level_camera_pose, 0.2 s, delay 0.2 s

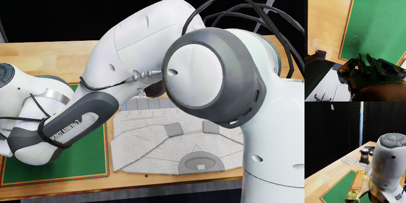R -264 809 377, -1 100 1, 90 1 43, 23. Camera 856, 6 81 58, 100 -8 0
R434702344499600501590501543023

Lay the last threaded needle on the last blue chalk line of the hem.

R429706342500600500577500564023
